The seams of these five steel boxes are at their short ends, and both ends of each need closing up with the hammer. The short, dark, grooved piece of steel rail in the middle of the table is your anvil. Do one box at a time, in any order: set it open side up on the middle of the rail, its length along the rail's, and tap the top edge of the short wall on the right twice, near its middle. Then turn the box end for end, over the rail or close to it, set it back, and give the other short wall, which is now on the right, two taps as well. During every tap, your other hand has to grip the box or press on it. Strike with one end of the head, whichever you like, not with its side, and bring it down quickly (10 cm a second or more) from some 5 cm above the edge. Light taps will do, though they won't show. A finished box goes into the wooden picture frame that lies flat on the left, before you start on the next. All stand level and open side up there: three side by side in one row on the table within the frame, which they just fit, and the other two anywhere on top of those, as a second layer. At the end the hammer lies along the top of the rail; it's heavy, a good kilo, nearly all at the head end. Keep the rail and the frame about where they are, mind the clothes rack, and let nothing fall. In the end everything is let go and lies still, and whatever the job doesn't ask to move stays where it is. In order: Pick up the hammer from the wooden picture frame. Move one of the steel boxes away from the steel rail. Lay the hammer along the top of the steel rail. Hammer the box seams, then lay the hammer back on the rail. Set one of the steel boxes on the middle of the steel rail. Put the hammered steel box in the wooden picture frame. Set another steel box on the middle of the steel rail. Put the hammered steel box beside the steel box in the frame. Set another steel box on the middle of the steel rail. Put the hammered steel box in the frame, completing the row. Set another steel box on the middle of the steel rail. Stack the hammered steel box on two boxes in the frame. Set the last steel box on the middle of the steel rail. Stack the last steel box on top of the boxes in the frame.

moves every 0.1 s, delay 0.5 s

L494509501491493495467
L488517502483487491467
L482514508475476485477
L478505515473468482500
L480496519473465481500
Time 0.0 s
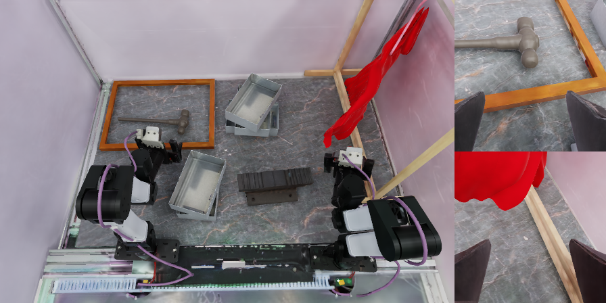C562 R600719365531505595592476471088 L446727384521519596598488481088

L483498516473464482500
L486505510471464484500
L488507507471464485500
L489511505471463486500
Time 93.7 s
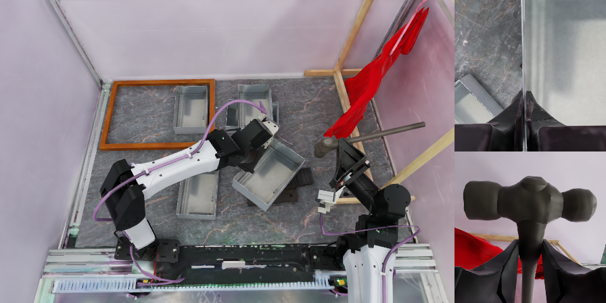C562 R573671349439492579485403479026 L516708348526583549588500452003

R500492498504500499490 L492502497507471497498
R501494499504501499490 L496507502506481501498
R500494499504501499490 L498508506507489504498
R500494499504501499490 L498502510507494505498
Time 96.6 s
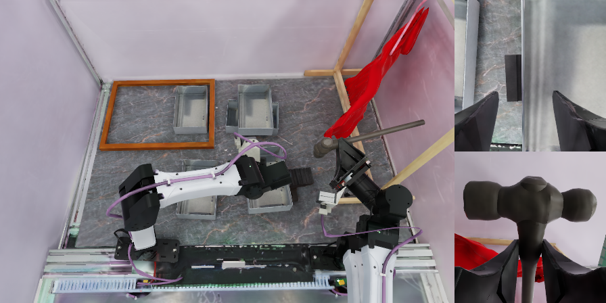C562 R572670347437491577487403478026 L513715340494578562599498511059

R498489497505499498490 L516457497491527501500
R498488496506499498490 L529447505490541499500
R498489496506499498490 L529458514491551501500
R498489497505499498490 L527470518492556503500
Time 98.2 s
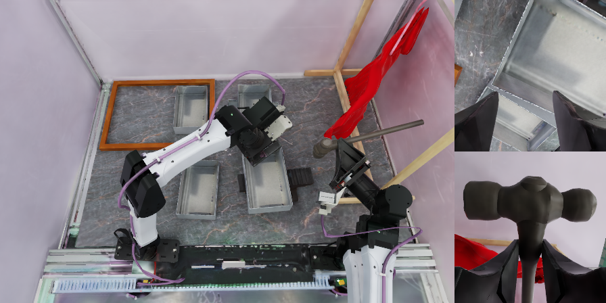C562 R571670347436491577487403478026 L520701358537590524543507410059

R499489498505500498490 L518521496494509498500
R500489498505500498490 L517513495495507496500
R499489498505500498490 L517506495495506495500
R499488497506500498490 L517503495496505494500
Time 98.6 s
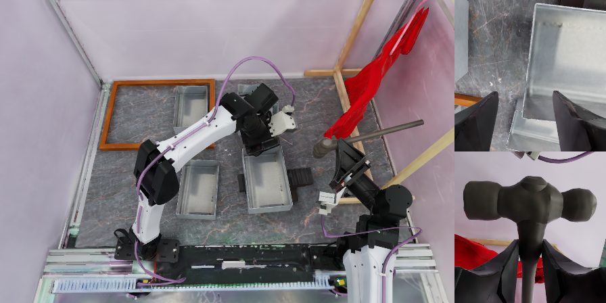C562 R571670347436491577487403478026 L523710366539592510516504401059

R499488497506500498490 L517502495496505494500
R499489497506500498490 L516501495496505494500
R499489497505500498490 L516500495496505494500
R499489497505500498490 L516500495496505494500
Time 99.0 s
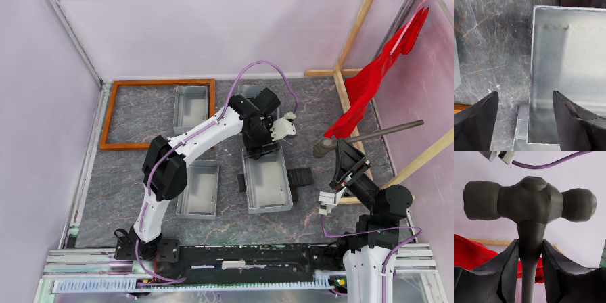C562 R571670347436491577487403478026 L523714366536593508514503401059

R500491498505500499490 L515500496497504494500
R500493499504500499490 L511500496497503495500
R500496499504500499490 L508498497499502496500
R500495499504500499490 L506498499500502497500
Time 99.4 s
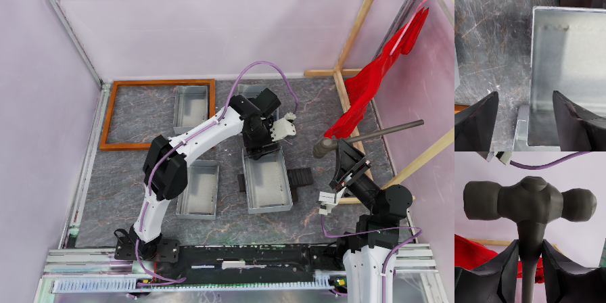C562 R571669347436491577487403478026 L524714366537593507513502401059

R500495499504500499490 L504498501
R500496499504500499490 L503499501
R500495499504500499490 L502499501
R500495499504500499490
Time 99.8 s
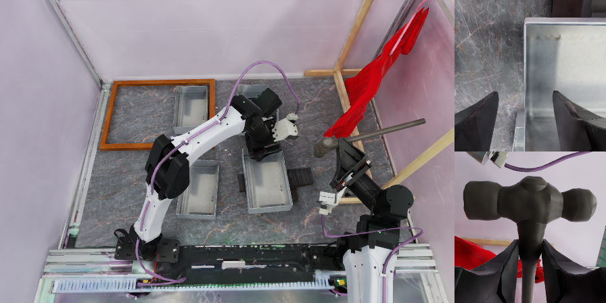C562 R571668347436490577486404477026 L526715365540592502510498401059

R500495499504500499490
R500495499504500499490
R500495498504500499490
R500495499504500499490
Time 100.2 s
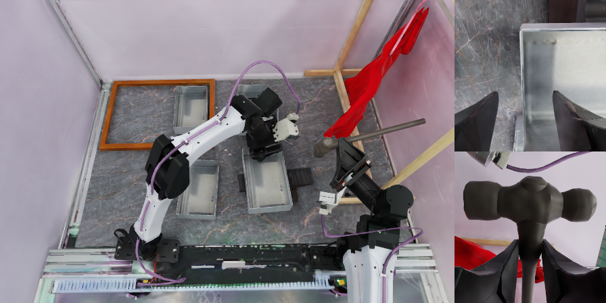C562 R571668347436490577486404477026 L527715365542591502509498400059

R499495499504500499490 L499500501500499501460
R499495499504500499490 L499500501500499501460
R499495499504500499490 L498501501500499501460
R499494499504500499490 L497502500500499501479
R499492498504500499490 L497503499500499501484
R499490498505500499490 L497502499
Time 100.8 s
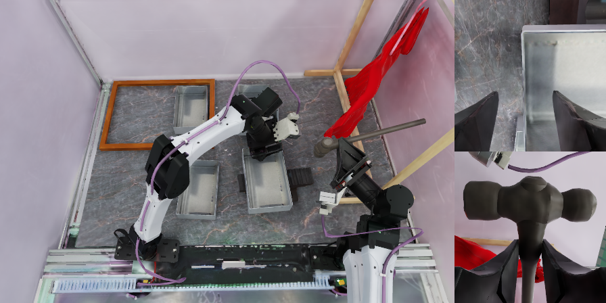C562 R571668347436491577486404477026 L527714365543590502509498400034

R500490498505500499490 L496488505500494501500
R500491499505500499490 L493473511501488501500
R500490498505500499490 L485464512502469499498
R499490497505500499490 L477457510502453495498
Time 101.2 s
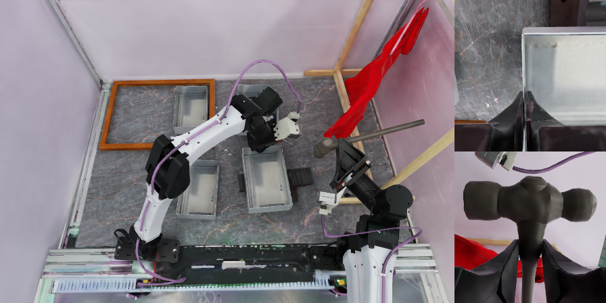C562 R571669347437491577487403478026 L528714366543590503509499400003

R499490497505500499490 L467464497499443494498
R499490498505500499490 L464463489501439493498
R500491499505500499490 L464465479502439493498
R500491499505500499490 L465471471502439495498
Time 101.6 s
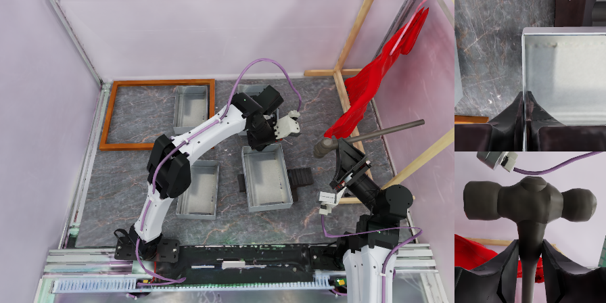C562 R571669347437491577487403478026 L527712368540591508516502401003

R500490498505500499490 L475478469503439493498
R499490497506500499490 L484482466504440492498
R499489497506500498490 L494487466506443489498
R499490497505500499490 L499490467507446487498
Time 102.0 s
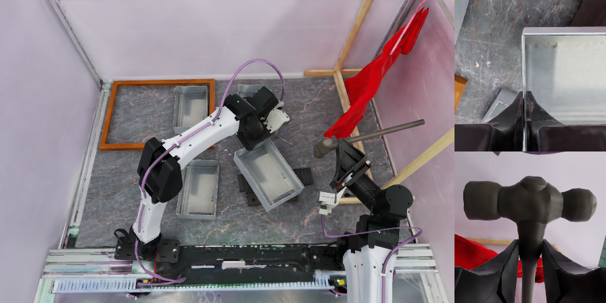C562 R571669347437491577487403478026 L515709365526594524562503422003

R500490498505500499490 L501492472508453487498
R500490498505500499490 L502493476508460487498
R500490498505500499490 L503492484507468488498
R499490498505500498490 L504490488506475488498
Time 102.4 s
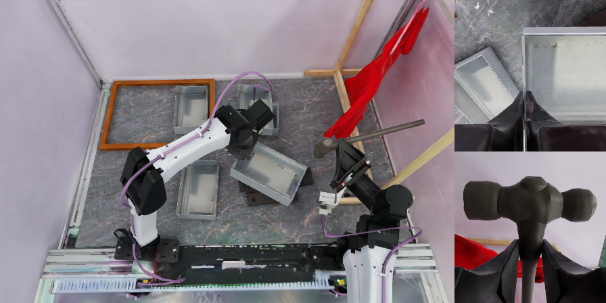C562 R572669347437491577487403478026 L509708355509593535593505463003

R499490497506500498490 L503487494505483490498
R499490498505500498490 L502486497505489492498
R499490498505500498490 L501483500505493493498
R499490498505500498490 L500483501506495494498
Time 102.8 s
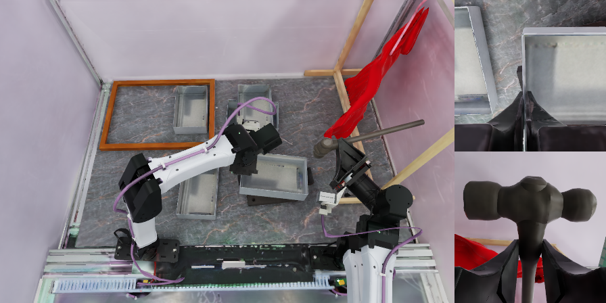C562 R572669347437491577487403478026 L511712345499592540600502497003

R499490498506500498490 L499483502506496494498
R500489497506500498490 L499483502506497495498
R500490498505501498490 L499482503506497494498
R499490498506500498490 L500481504506497494498
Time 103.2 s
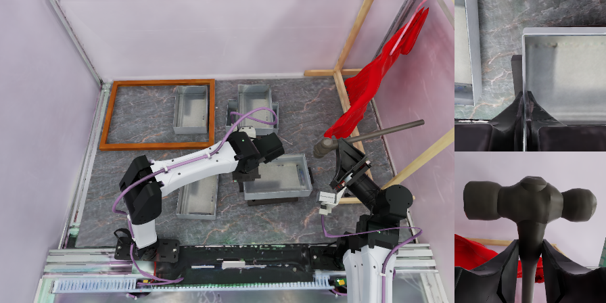C562 R572669347437491577487403478026 L512713342498592539600499509003

R499490498505500498490 L500482504505497495498
R500491498505500499490 L501487504504498496498
R500490497505500499490 L502494503502499498498
R499490497505500499490 L503499502
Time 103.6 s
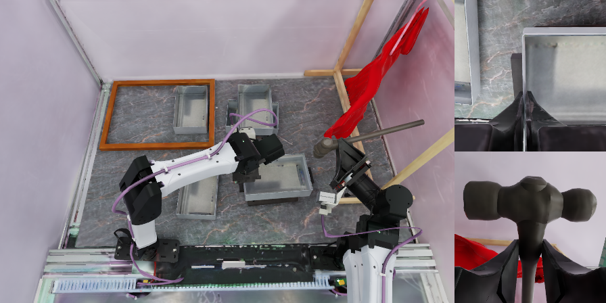C562 R572669347437491577487403478026 L511714342497592540600499509003

R499491498505500499490 L503500501
R499491498505500499490 L503500501
R500491498505500499490 L503500501
R500491498505500499490 L503500501
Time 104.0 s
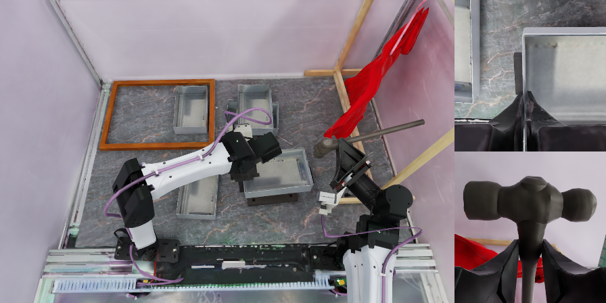C562 R571669347437491577486403478026 L511709342500590544599494512003

R500491498505500499490 L503500501
R499491498505500499490 L503501501
R499491498505500499490 L502502500
R499491498505500499490 L501503500
R500491499505500499490 L501503500
R500491498505500499490 L501503500
R500491498505500499490 L501503500
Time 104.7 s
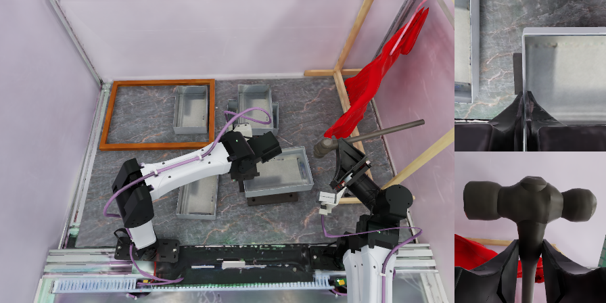C562 R571669347437491577486403478026 L511708343501590544599493512003

R500490497505500499490 L501502500
R499490498505500499490
R499491498505500499490
R499490498505500499490
R500490498505500499490
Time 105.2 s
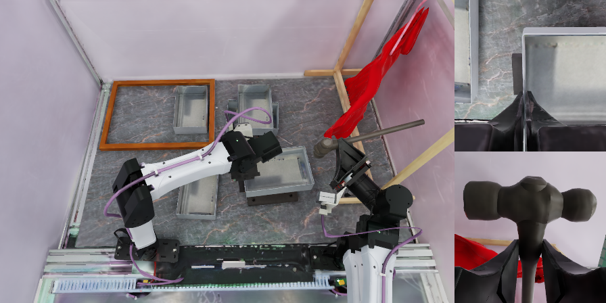C562 R571669347437491577486403478026 L511709343500590544599494512003

R498494500506499499490 L501505500499500503498
R496498501507498498490 L502511500497500506498
R494502502508497498490 L501516499496500507498
R492505503508496498490 L497520498496500508498
R494503503508497498490 L493517496497500506498
R495500501509498498490 L493512496498500504498
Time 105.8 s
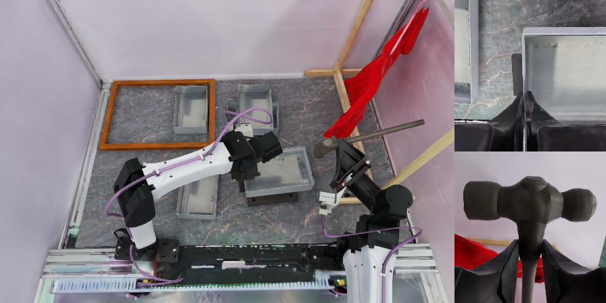C562 R571669347437491577487403478026 L512709343500590544599494512003

R498492498510500498490 L493510496
R499487497510500498490 L493510496
R500506500500501499490 L493510496
R501527503491501501490 L493509496
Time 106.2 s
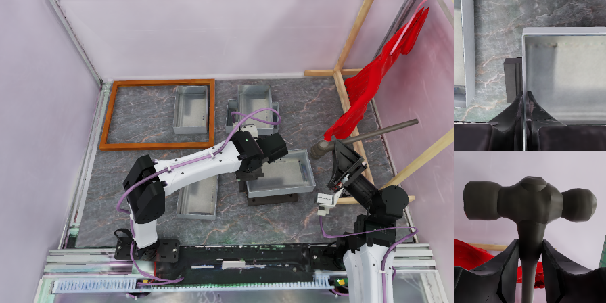C562 R569674349433490574488404476026 L514714344496591542599499511003

R501551504481501503490 L493509496
R501570504473500504490 L493509496
R500579501468500505490 L493509496498500502498
R499580496467500505490 L493508496498500503498
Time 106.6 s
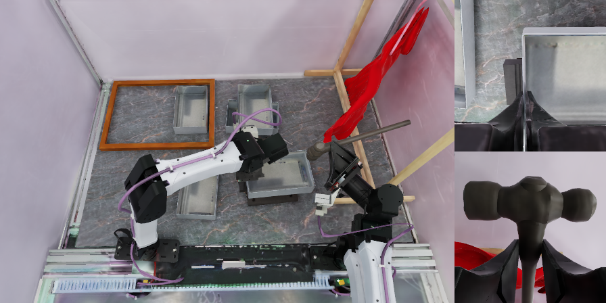C562 R569677350433491573488403477026 L514714344496591542599499511003

R498516497493499500490 L493509496497500503498
R497470498513498496490 L493509496497499503498
R496438494526497494490 L493508496497499503498
R494408489539497491490 L493508496497499503498
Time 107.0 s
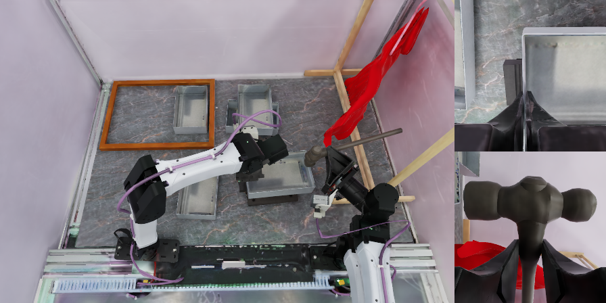C562 R569692351434504575492400498026 L514714344497590543599498511003

R493409488539497491490 L493509496497499503498
R493420487534496492490 L493508496497499503498
R494460491517497495490 L494508496497500503498
R495502497499497498490 L494508496497500503498
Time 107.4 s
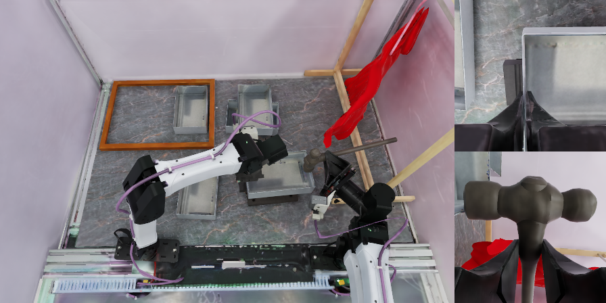C562 R570693351435505576492400500026 L514714344497590543599498511003

R496535499485497501490 L494508496497500503498
R497556501476497503490 L494508496497500503498
R496571497471497504490 L494508496497500504498
R494579493468496505490 L494508496497500504498
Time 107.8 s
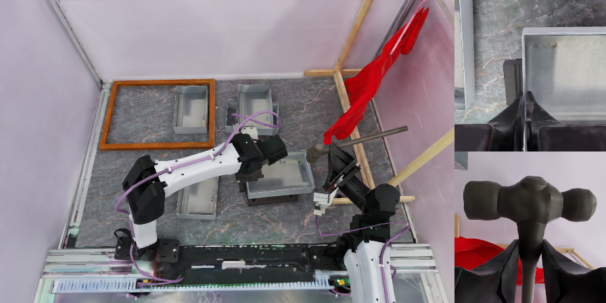C562 R570680351435492576489403479026 L514714344497590543599498511003

R494518494493496500490 L494508496497500504498
R495465497515496496490 L494508496497499503498
R497442493521497494490 L489496494496498504498
R499422490525499493490 L485483492495496504498
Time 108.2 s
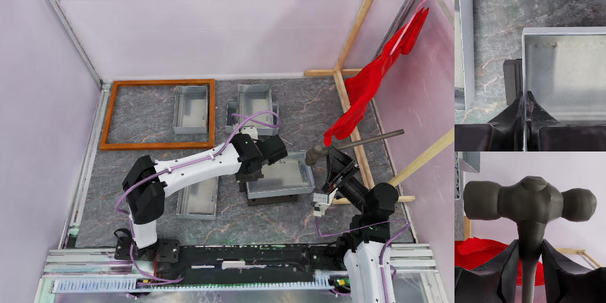C562 R570691351435503576492400497026 L514714344497590543599498511003

R500409486528500492490 L471473506495486500498
R500406482529500492490 L460464521496478496498
R498422481525499493490 L446469541499469493498
R497443483519499494490 L435472555503463492498
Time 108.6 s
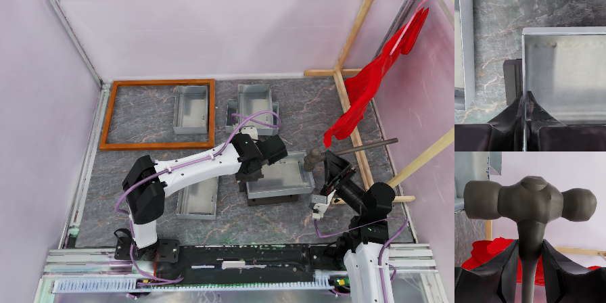C562 R570694351436505577492400500026 L514714344497590543599498511003

R495463488513497495490 L430476557505462492498
R494473491509497496490 L430483553505463493498
R495475492509497496490 L429491549505465496498
R495474492509498496490 L429495547505465497498
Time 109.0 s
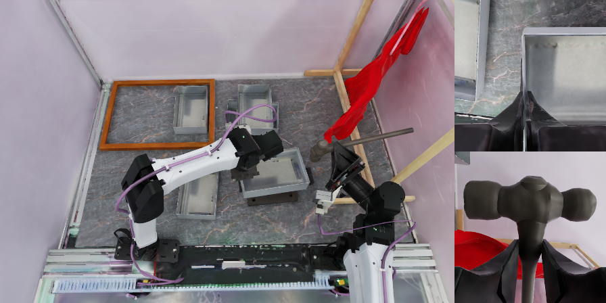C562 R572675349439494579488402483026 L505712347489593536597502526003

R495474492509498496490 L428498547505465498498
R495474491509498496490 L427501549506465499498
R496476492509498496490 L428506550505466501498
R496482494507498497490 L429508552505467502498
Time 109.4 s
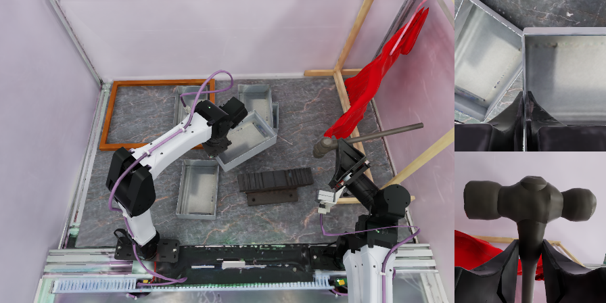C562 R572672348438492578488403480026 L482711365478592531578498562003

R498490497505499498490 L430506555508467502498
R500495499504500499490 L429503556510468503498
R501495499504501499490 L428505558513469504498
R502495499504501499490 L427509560513470505498
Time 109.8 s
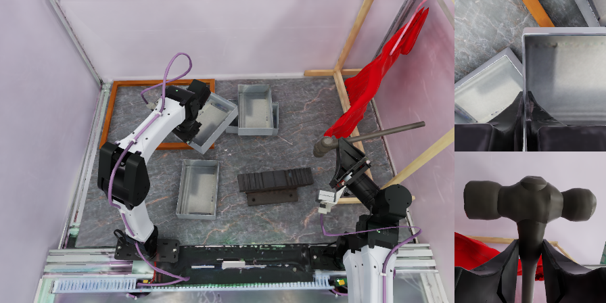C562 R571668347437490577487404477026 L458715377468593520550499586003

R502495500504501499490 L442516552511477504498
R501496500503501499490 L456520543509484503498
R500495499504500499490 L475517526506491503498
R500495499504500499490 L487511515504496503498
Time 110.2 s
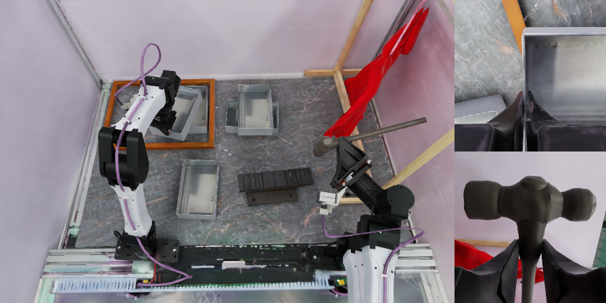C562 R571666347436489576486404475026 L438722391462592508519499598003

R500495499504500499490 L492501508503498503498
R500495499504500499490 L492498503502499503498
R499495498504500499490 L492496501501499503498
R499495499504500499490 L492495501501499503498
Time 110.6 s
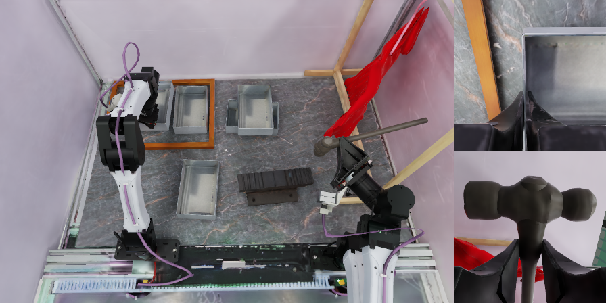C562 R571666347436490576486404475026 L423734401460592502500497600003

R500495499504500499490 L492492503502499503498
R500495499503500499490 L492491504502499503498
R500495499504500499490 L492491504502499503498
R499494498504500499490 L492492504502499503498
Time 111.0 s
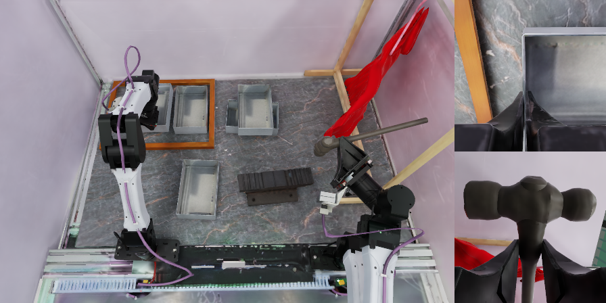C562 R571666347436490576486404475026 L423737402460592502499497600003

R499495499504500499490 L492492503502499503498
R499493498504500499490 L493492504502499503498
R500493499504500499490 L494492504502499502498
R500492498504500499490 L495493503
R499492498504500499490 L497494503
R499491498505500499490 L499496501
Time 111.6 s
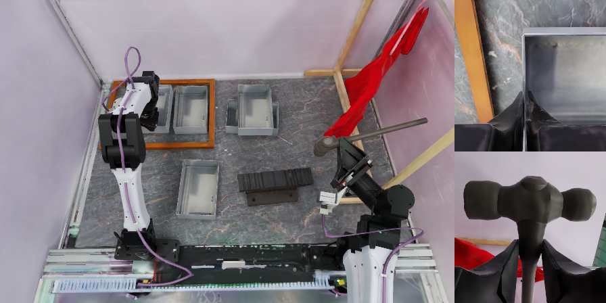C562 R571667347436490576486404476026 L423737401459591502499498600003

R499491498504500499490 L501496501
R500492498504500499490 L501497500
R500491498505501499490 L501498499
R499491498505500499490 L501499498
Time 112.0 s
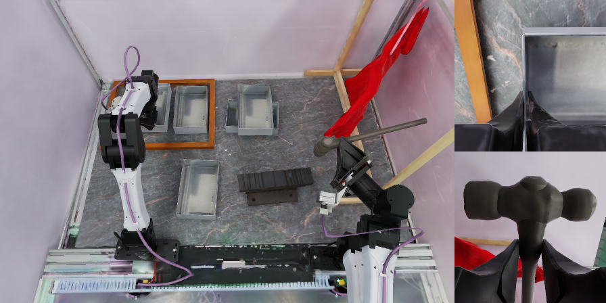C562 R571667347436490576486404476026 L421736402457590503498496600003

R500492498504500499490 L501499499
R501492499504501499490
R500491498504501499490
R499492498504500499490
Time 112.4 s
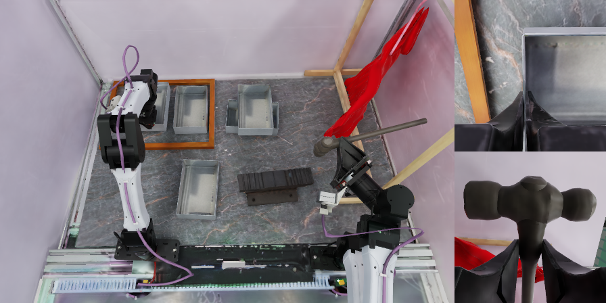C562 R571667347436490577486404476026 L421735403457590503498496600003

R500492499504501499490
R501492499504501499490 L510503499
R501492499504501499490 L519507499499499499498
R500492498504500499490 L527511499498499499498
R500492498504500499490 L533514498497499499498
R500492498504500499490 L528518498496500499498
R499492498504500499490 L519522499496500500498
R499492498504500499490 L508523497496499500498
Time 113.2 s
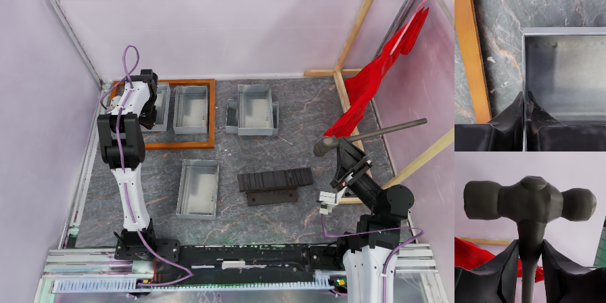C562 R571667347437490577486404476026 L421735402457590503497496600003

R499492498504500499490 L505522497496500499498
R500492498504500499490 L505519497497500499498
R500492498504500499490 L505517497
R500492498504500499490 L505517498
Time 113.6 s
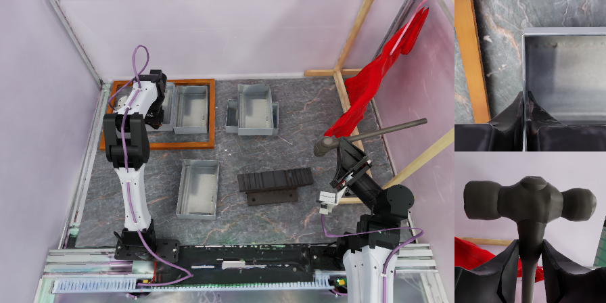C562 R571667347437490577486404476026 L429737403457590502497496600003

R499492498504500499490 L505517497
R499492498504500499490 L505517497497501499498
R499492498504500499490 L505517497497501499498
R500492498504500499490 L505516497497501499498
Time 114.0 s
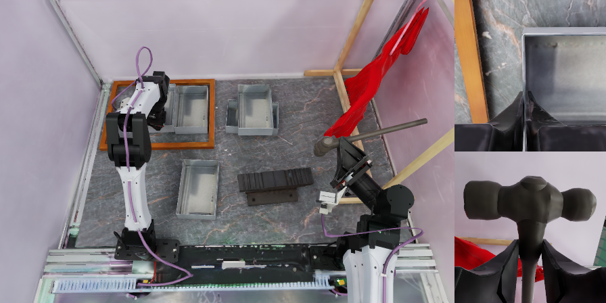C562 R571667347437490577486404476026 L429738403457590502496496600003

R500492498504500499490 L504513496
R499492498504500499490 L503506498
R499492498504500499490 L502501499
R499492498504500499490 L502501499
R500492498504500499490 L502501499500500499540
R500492498504500499490 L502501499500500499540
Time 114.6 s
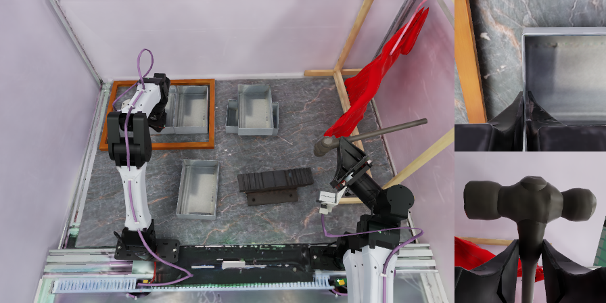C562 R571667347437490577486404476026 L429742402457590500496498600003

R499492498504500499490 L502501498499500499540
R499492498504499499490 L502501493497501499515
R499492498504500499490 L502501492496501499511
R500492498504500499490 L502501492496501499505
R499492497504499499490 L501500493497501500500
